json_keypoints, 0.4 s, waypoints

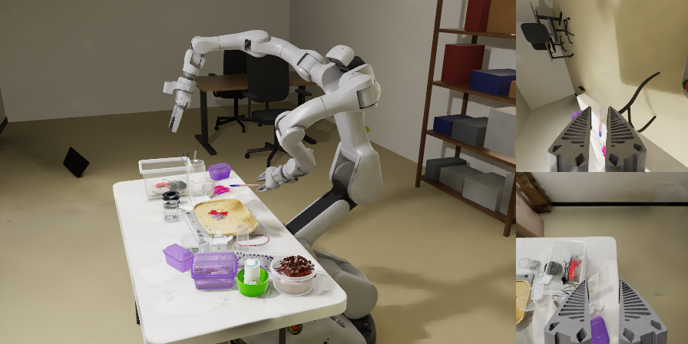R 592 -521 278, 35 0 -94, 0 -100 1, 71. L 229 -324 9, 24 -83 -51, 17 55 -82, 38. Camera 958 1691 856, -32 -88 -34, -94 34 0
{"right": {"points": [550.3, -520.2, 390.8, 591.8, -475.2, 278.0, 592.0, -566.4, 278.5]}, "left": {"points": [201.1, -224.8, 70.5, 234.3, -307.8, -14.6, 224.3, -340.1, 32.9]}}

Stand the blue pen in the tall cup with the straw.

{"right": {"points": [550.3, -519.8, 390.9, 591.9, -474.3, 278.0, 592.1, -566.7, 278.7]}, "left": {"points": [202.1, -227.4, 68.1, 233.2, -312.7, -14.4, 224.5, -341.2, 27.9]}}
